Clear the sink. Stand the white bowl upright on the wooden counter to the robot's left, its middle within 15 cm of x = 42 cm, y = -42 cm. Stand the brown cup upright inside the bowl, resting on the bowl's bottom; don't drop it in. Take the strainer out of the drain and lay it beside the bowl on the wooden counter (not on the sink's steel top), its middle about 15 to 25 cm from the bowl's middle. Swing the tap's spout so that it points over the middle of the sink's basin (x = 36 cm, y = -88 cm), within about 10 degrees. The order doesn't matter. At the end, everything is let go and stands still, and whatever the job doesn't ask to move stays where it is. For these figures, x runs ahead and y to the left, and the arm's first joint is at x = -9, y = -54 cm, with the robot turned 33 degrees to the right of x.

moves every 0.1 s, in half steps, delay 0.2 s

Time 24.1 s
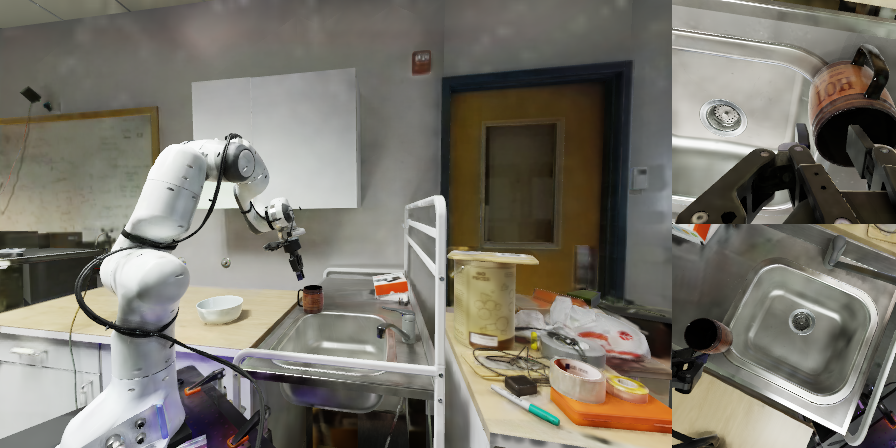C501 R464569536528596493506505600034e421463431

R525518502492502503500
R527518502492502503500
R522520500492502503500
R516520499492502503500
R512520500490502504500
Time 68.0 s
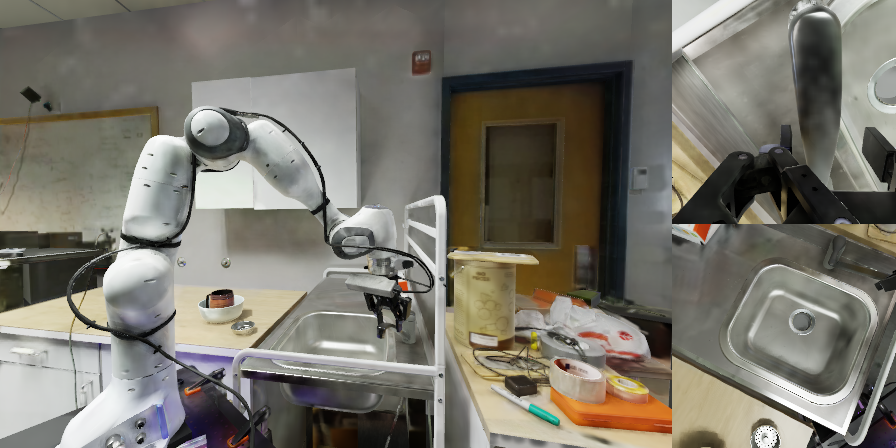C501 R541581441514598516424500565056e434458406

R521524495
R515518495
R508510501
R503502504
R499494504
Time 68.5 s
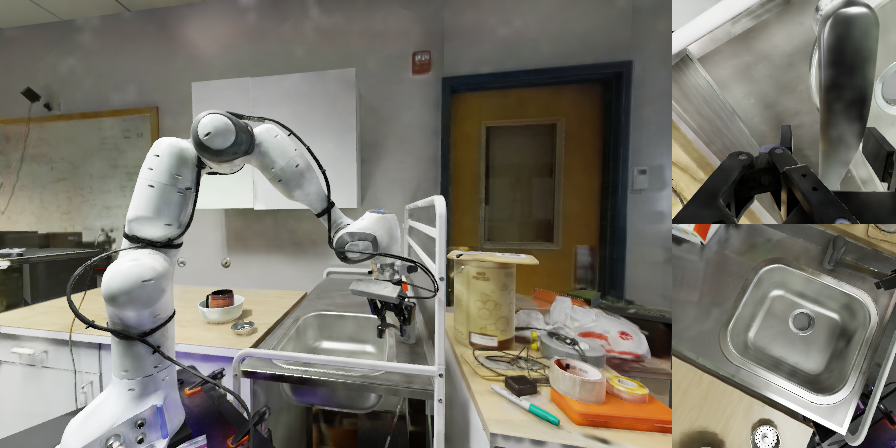C501 R543585440514598517423500564056e437460407

R496492501
R496494499
R493496497
R493496497
R493496497
R493496497
R493496497
R493496497
R493496497
R491498497
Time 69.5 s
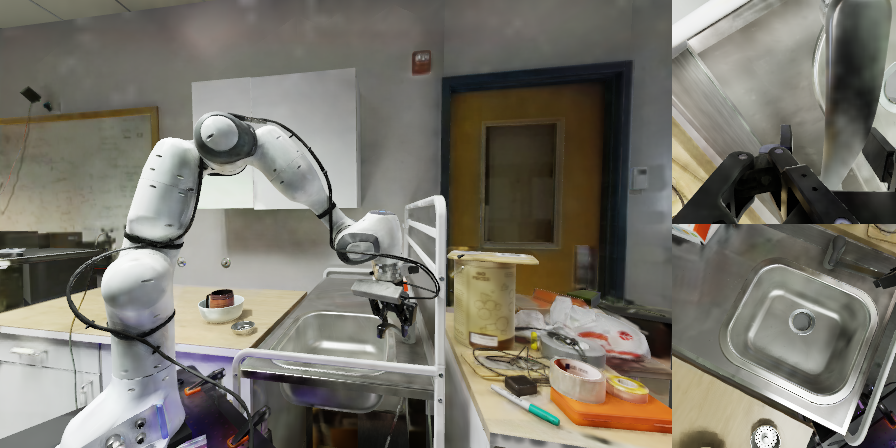C501 R544585441514598517423500563056e437460407

R493500497
R493500497
hold
hold
hold
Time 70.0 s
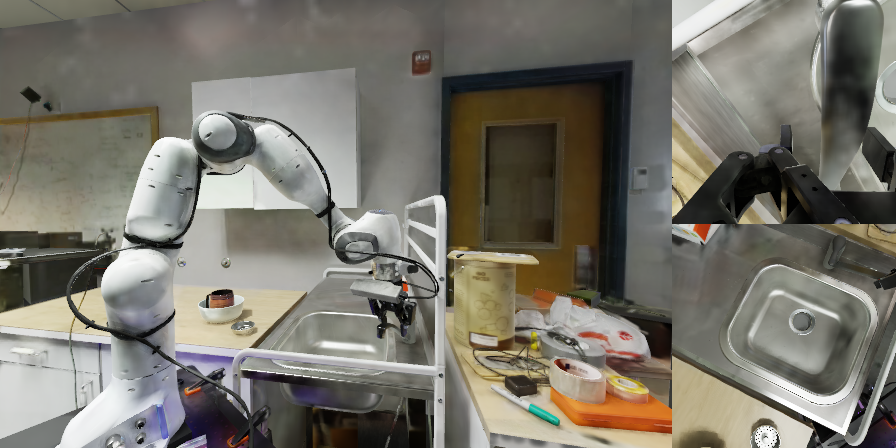C501 R544584440514598517423500564056e437460407

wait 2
R486500512504504501500
R470500525507510503500
R448500545513518506500
R433498563515524508500
R441498558515522506500
R440498568515522508500
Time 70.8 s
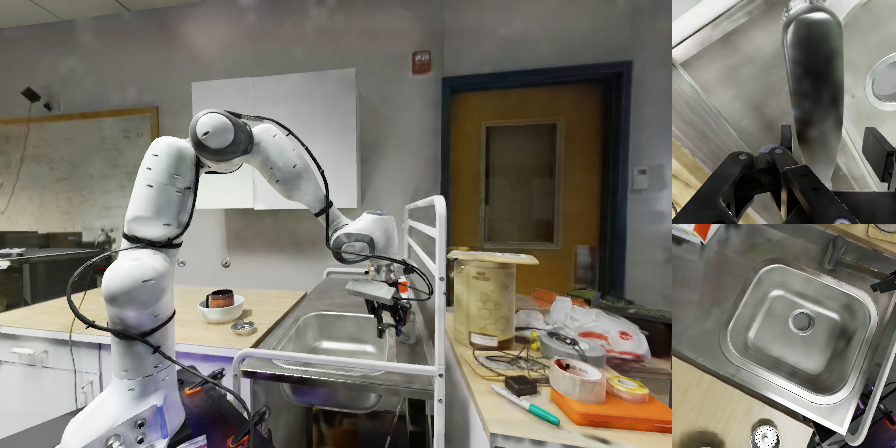C501 R540585443512597520426496567056e435459406

R438498581516524510500
R446498578514522510500
R451500587514524512500
R455498596516524514500
R464498589514522514500
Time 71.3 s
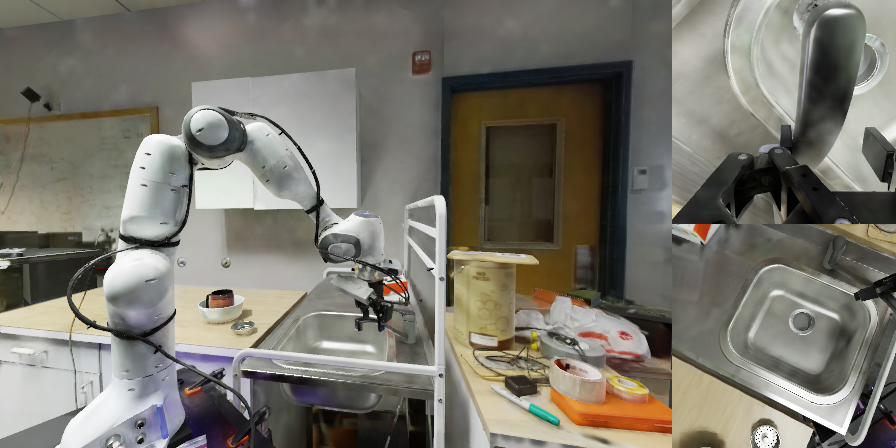C501 R530584453509596527436485575056e431457406

R471498598515522516500
R476498603513522518500
R483498598513520518500
R492500599511518520500
R501500591509516521500
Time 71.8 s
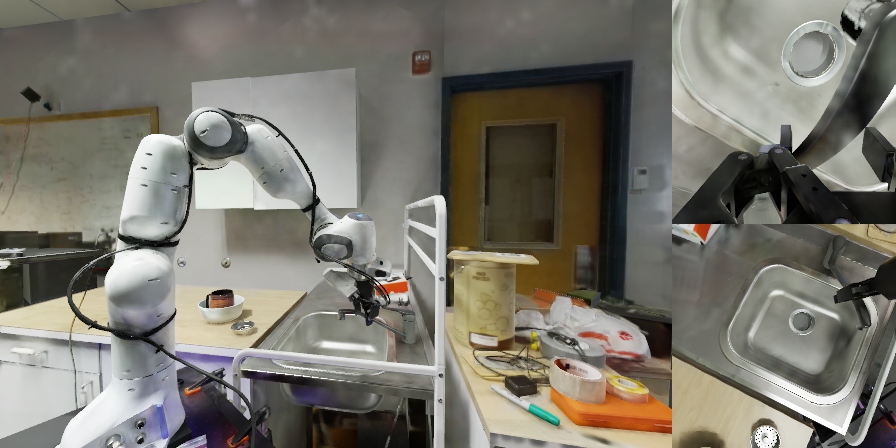C501 R523584465506594533448474582056e430457408

R507502584509514519500
R512504577507510517500
R515504570506508513500
R518504560506508509500
R519506556506506509500
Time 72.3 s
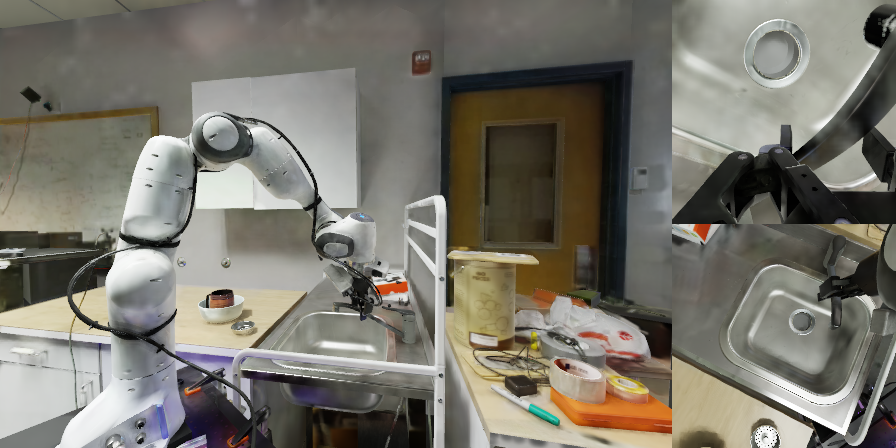C501 R521584475500593537458466584056e431458410

R519506554505506507500
R521506553506506509500
R521506553503508508500
R520506551503506508500
R519506545503504506500
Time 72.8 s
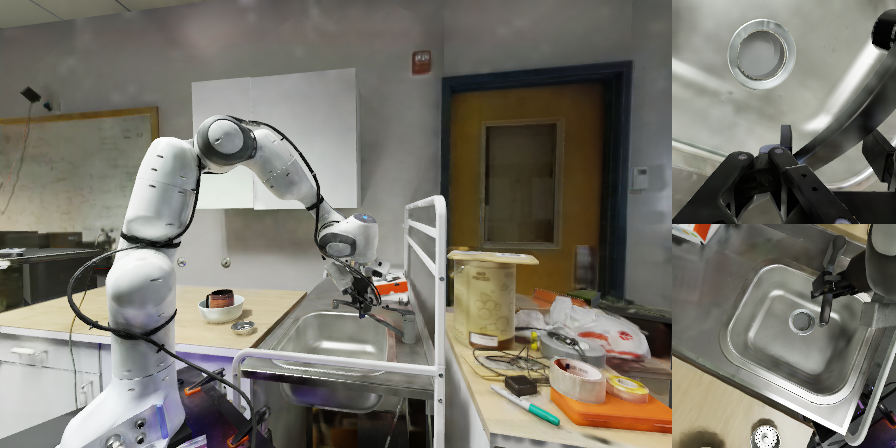C501 R520584479497592539462463585056e433459412

R521506539503504504500
R520506535
R520504533
R519504531
R519504529
